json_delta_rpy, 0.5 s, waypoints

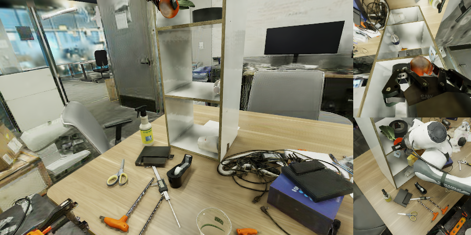R 731 114 671, 67 0 -74, 9 99 8, 66. Camera 118 -332 563, 74 54 -41, 56 -83 -7

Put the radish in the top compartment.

{"arm": {"position": {"x": 72.8, "y": 7.4, "z": 0.1}, "rotation": {"roll": 0.1, "pitch": 0.3, "yaw": 1.4}, "grip": 0.33}}
